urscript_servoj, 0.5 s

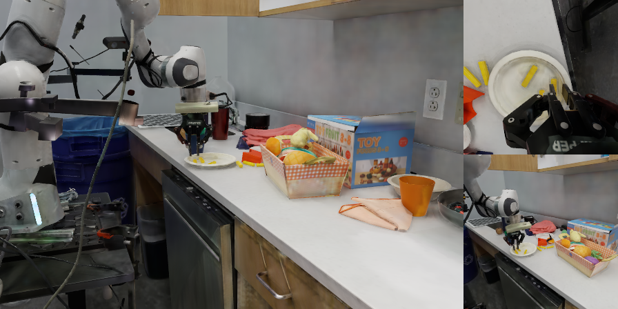R joints 1 17 25 -128 -13 144 -40, 487 239 48, 0 -1 -100, -97 25 0, 20. Camera 90 -1118 372, 36 91 -23, 93 -37 0
servoj([0.0204, 0.3050, 0.4306, -2.2341, -0.2354, 2.5059, -0.6975])
rq_move(196)

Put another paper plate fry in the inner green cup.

servoj([0.0039, 0.3235, 0.4441, -2.2168, -0.2320, 2.5023, -0.7228])
